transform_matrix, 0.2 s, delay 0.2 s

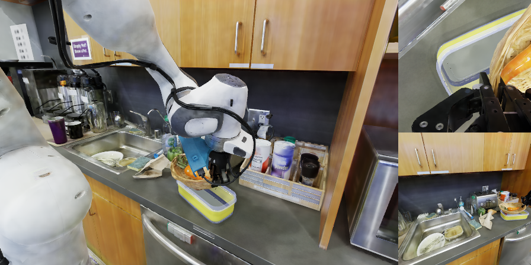R 396 -123 128, 24 21 -95, 59 75 31, 11. Camera -80 -370 483, 79 51 -33, 54 -84 1
matrix: -0.773 0.588 0.240 0.396 0.632 0.746 0.208 -0.123 -0.057 0.312 -0.948 0.128; gripper: 0.011

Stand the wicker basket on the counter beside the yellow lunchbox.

matrix: -0.765 0.597 0.242 0.394 0.641 0.739 0.205 -0.125 -0.056 0.312 -0.949 0.168; gripper: 0.000
